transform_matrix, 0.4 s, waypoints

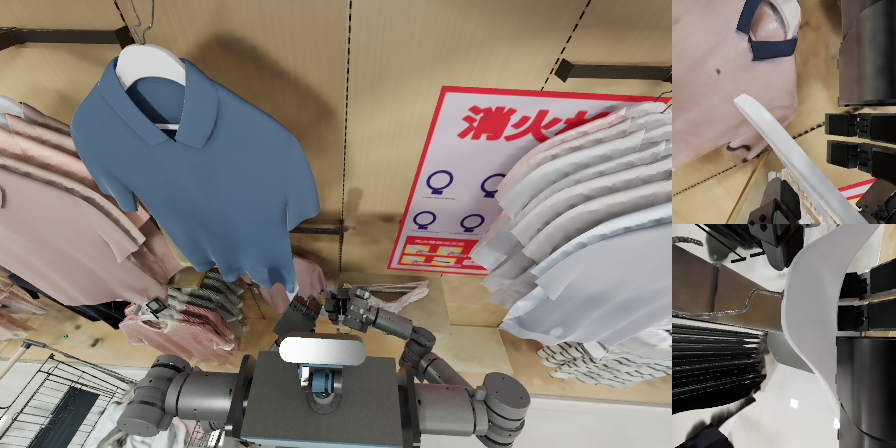R 335 -26 274, -83 6 -56, -43 58 69, 26, tips -107 -48 145, -122 -89 135, -97 -104 131, -52 -80 42, -35 -101 41. L 389 101 240, 74 -4 -67, 67 10 74, 56, tips -108 51 145, -125 107 147, -103 127 148, -47 84 39, -29 104 39. Camera -119 -30 1387, 66 3 -75, 5 -100 0
right matrix: -0.366 -0.429 -0.826 0.335 -0.810 0.584 0.056 -0.026 0.458 0.690 -0.561 0.274; gripper: 0.026; thumb: -0.107 -0.048 0.145; index: -0.122 -0.089 0.135; middle: -0.097 -0.104 0.131; ring: -0.052 -0.080 0.042; little: -0.035 -0.101 0.041
left matrix: -0.039 0.666 0.745 0.389 0.994 0.105 -0.041 0.101 -0.105 0.739 -0.666 0.240; gripper: 0.056; thumb: -0.108 0.051 0.145; index: -0.125 0.107 0.147; middle: -0.103 0.127 0.148; ring: -0.047 0.084 0.039; little: -0.029 0.104 0.039

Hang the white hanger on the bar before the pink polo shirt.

right matrix: -0.368 -0.430 -0.824 0.336 -0.809 0.584 0.057 -0.027 0.457 0.688 -0.563 0.273; gripper: 0.021; thumb: -0.107 -0.047 0.146; index: -0.122 -0.090 0.136; middle: -0.097 -0.104 0.133; ring: -0.052 -0.080 0.041
left matrix: -0.036 0.663 0.747 0.394 0.994 0.104 -0.044 0.095 -0.107 0.741 -0.663 0.237; gripper: 0.054; thumb: -0.107 0.051 0.145
